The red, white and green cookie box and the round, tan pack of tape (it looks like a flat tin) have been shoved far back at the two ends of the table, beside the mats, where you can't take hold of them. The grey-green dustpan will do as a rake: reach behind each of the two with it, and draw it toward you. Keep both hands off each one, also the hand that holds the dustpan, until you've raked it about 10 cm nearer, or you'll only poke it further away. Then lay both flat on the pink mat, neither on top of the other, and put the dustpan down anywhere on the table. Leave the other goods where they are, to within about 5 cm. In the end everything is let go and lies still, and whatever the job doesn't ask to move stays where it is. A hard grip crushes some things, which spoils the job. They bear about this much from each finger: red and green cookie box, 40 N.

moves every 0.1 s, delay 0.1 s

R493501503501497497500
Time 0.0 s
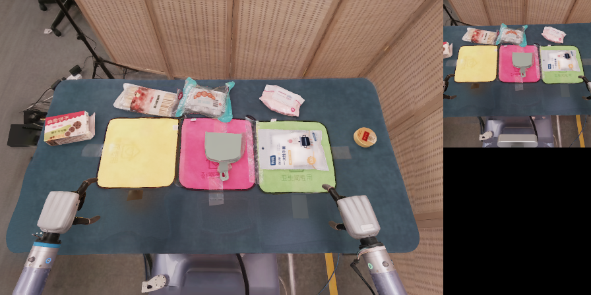C568 R585675274444579524476457587103e611597204 L407674277550576541496455589103e379600204

R485502505503494494500
R466504511506487489491
R453506516509481484492
R442507519510477481490
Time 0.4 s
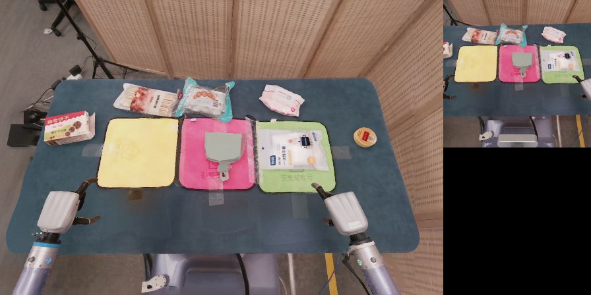C568 R573676278455586523454456577096e609600209 L407674277550576541496455589103e379600204

R440508520511476480493
R437508520511476480490
R438508520511476479493
R438507520510475479490
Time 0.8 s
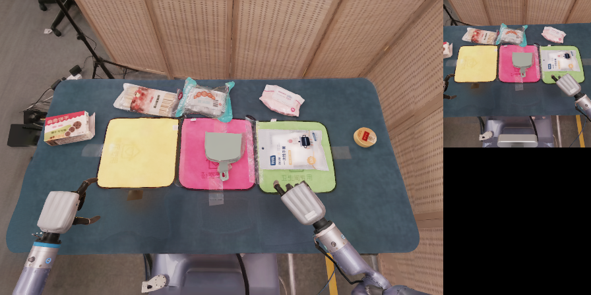C568 R552679285473593525423464553083e605604220 L407674277550576541496455589103e379600204

R439507521511475479493
R439508521511476480491
R439509520510477480493
R444512518508482484495
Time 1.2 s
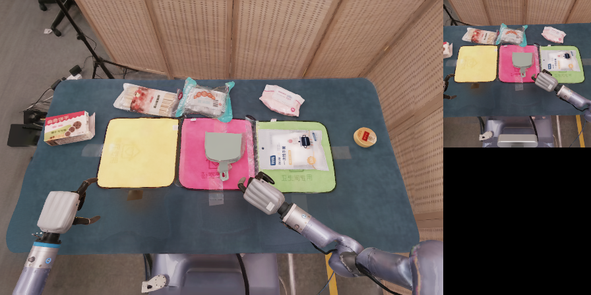C568 R525683295495593536402489514065e593605236 L407674277550576541496455589103e379600204

R448515517506486488500
R460519513503492493500
R468518510502497497500
R480514506
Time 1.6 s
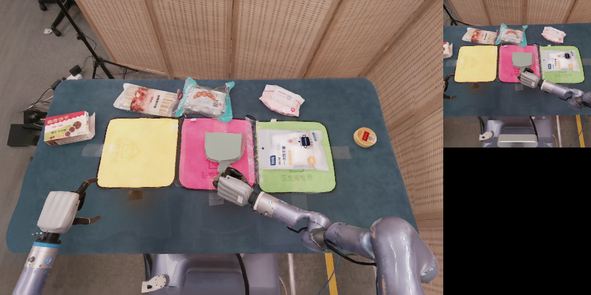C568 R510689300500591541400500501062e583607245 L407674277550576541496455589103e379600204

R486508503
R494504502
R498501501
hold
